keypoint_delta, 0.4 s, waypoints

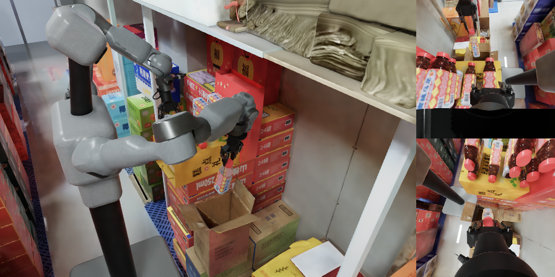R 78 776 987, -12 97 22, 77 -5 63, 38. L -165 732 1191, 17 94 -30, -86 0 -51, 65. Camera 1428, 0 55 83, 100 0 0

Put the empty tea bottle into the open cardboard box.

R480610546535506461513511449 L538429522498500498505499503
